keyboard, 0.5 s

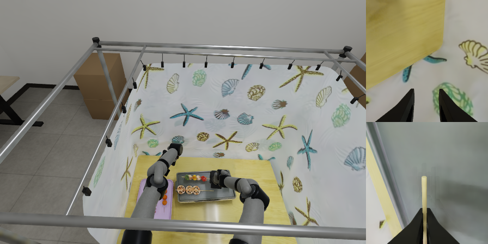R 214 1112 559, -11 87 48, -7 47 -88, 3. L -115 1030 648, -58 75 31, -77 -63 7, 24. Camera 1212, 1 72 69, 100 -2 0

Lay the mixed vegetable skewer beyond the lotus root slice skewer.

R> d1 f10 s3 x3
